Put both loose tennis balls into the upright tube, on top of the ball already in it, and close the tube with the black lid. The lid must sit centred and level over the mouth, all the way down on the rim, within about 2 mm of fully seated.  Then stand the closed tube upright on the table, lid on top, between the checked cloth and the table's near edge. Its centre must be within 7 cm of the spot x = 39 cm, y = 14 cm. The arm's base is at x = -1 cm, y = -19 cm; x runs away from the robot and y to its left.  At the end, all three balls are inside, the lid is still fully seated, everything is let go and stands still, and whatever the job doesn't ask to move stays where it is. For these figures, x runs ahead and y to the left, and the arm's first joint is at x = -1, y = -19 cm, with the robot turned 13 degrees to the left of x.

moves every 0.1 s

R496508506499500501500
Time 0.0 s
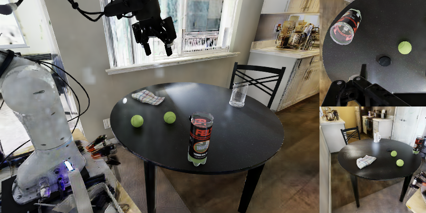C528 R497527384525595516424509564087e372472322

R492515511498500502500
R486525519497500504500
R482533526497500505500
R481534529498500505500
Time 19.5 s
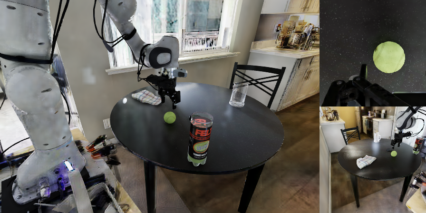C528 R508602436500600500437500578087e433466378

R506506506
R505506505
R503505503
R502503502
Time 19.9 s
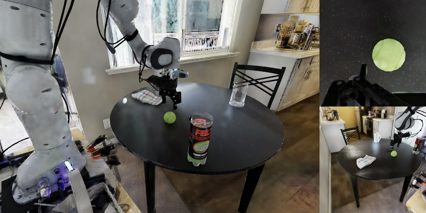C528 R510604438500600500438500578087e435467380

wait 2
R499498498
R498498498
R498498498
R498498498
R498498498
R498498497
R498498497
R499508498
R500517499
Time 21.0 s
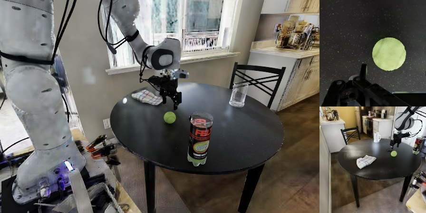C528 R510605438500600500438500578087e436468381

R500532500
R502545501
R503547502
R504544503
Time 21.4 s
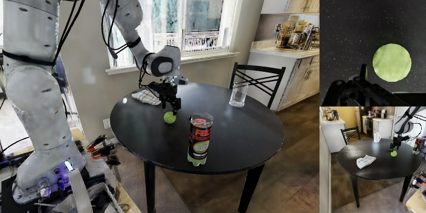C528 R509614437499600499438500578087e439471384

R504537504
R504526505
R505518507
R505511508
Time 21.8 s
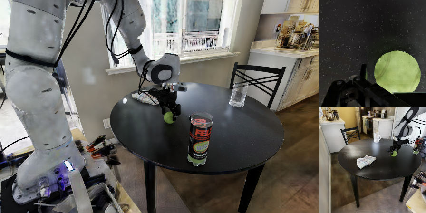C528 R509621436499600499438500578087e442474387

R505507508
R504506507
R504506507
R503506506
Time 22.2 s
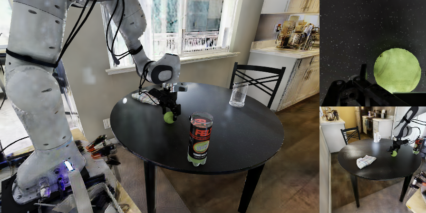C528 R510621438499600499438500578087e443475388

R502505504
R501503502500499500460
R501501500500499500460
R501499499500500500460
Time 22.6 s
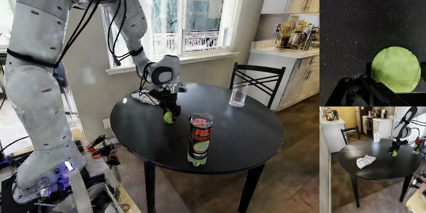C528 R510623439500600500437500578070e444476389

R500498499500500500460
R500498498500500500460
R500498498500500500460
R500498498500500500460
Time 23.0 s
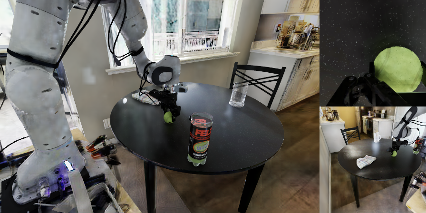C528 R510623439500600500437500578066e444476388

R500498499
R499498499
R499498499
R499498499
R499488498
R500477497
R502461489
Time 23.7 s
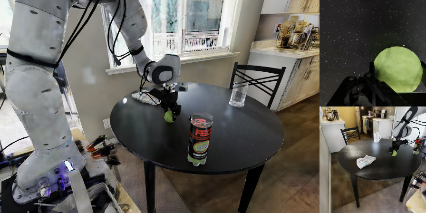C528 R511620439500600501437500578066e443475387

R503449480
R506441462
R509439447
R510440436
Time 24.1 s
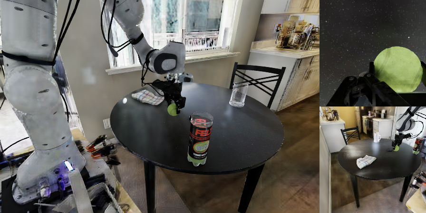C528 R516605432501600502438499578066e438468379

R509442432
R508443433
R507444435
R507445437
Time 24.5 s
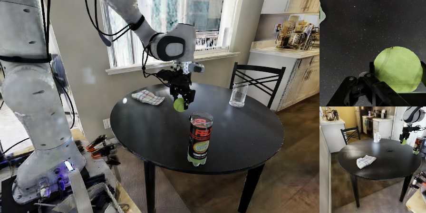C528 R522588413501600501438499578066e430462368

R508445438
R508449441
R508452445
R508460451
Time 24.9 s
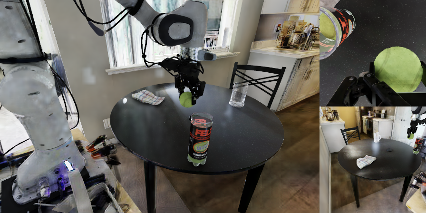C528 R526574396501600502438499578066e423459360

R509466456
R509475460498502501490
R509480461498504502490
R508485465498511502490
